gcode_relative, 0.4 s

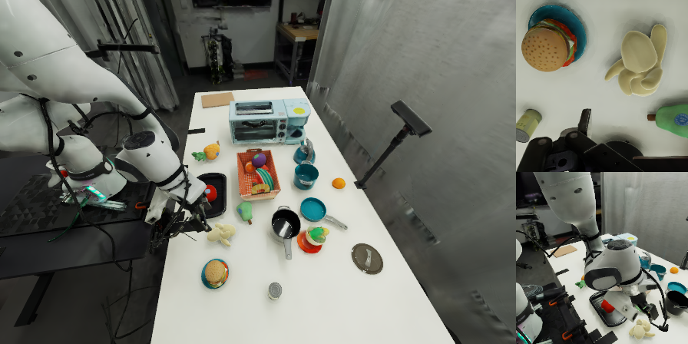R 427 -242 164, 28 -15 -95, -4 99 -16, 89. Camera 549 -558 763, 10 64 -76, 99 -15 0

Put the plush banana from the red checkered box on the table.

G91 G1 X-0.1 Y-0.2 Z-0.3 A0.1 B0.0 C-0.4 S88.3
